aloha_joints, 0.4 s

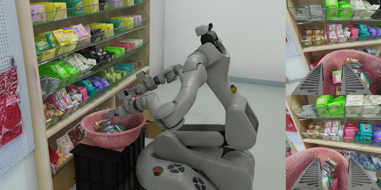R joints -52 -56 -22 -150 77 -35 -55, 510 -91 132, 85 25 -46, 26 -97 -4, 88. L joints 70 74 12 -150 -74 17 48, 490 149 111, 86 -21 -46, -24 -97 0, 59. Base. Camera -347 1677 858, 35 -87 -34, -93 -37 0
[1.218, 1.286, 0.214, -2.618, -1.294, 0.291, 0.843, 0.49, -0.907, -0.974, -0.388, -2.611, 1.348, -0.602, -0.968, 0.73, 0.000, 0.000, 0.000]

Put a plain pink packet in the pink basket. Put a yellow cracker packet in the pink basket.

[1.247, 1.256, 0.175, -2.618, -1.288, 0.323, 0.831, 0.50, -0.911, -0.968, -0.379, -2.612, 1.350, -0.613, -0.967, 0.74, 0.000, 0.000, 0.000]
